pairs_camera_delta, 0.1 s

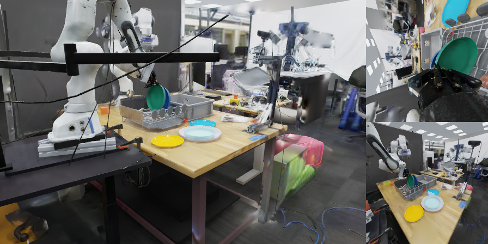R -173 -253 1625, 61 33 72, -37 92 -10, 3. Camera 476, 0 -96 -28

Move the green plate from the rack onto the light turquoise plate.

position x=+28 y=-62 z=-20 rotation rx=+0.4 ry=+0.9 rz=-1.3 grip=-2
